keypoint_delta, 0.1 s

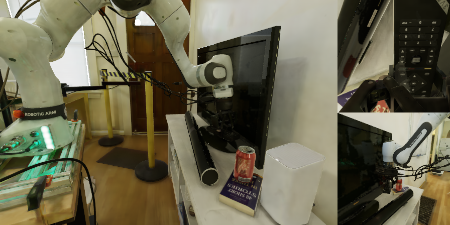R 260 294 693, 10 98 -15, 87 -1 48, 56. Camera 433, 0 27 96, 100 0 0

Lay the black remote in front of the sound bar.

R467485526530499521462500478
